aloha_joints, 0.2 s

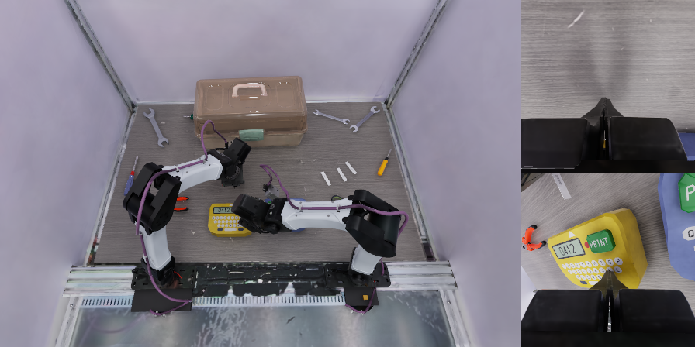R joints 68 97 57 -21 20 91, 170 55 59, 48 31 -82, -34 -80 -49, 0. L joints -36 108 69 -29 -14 -34, 332 94 29, 43 -2 -90, 0 -100 2, 0. Camera -171 -9 972, 50 1 -87, -1 -100 -1
[-0.629, 1.887, 1.208, -0.510, -0.252, -0.587, 0.00, 1.186, 1.688, 0.995, -0.365, 0.345, 1.581, 0.00]

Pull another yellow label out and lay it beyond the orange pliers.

[-0.623, 1.867, 1.211, -0.533, -0.250, -0.581, 0.00, 1.187, 1.710, 0.978, -0.431, 0.345, 1.570, 0.00]
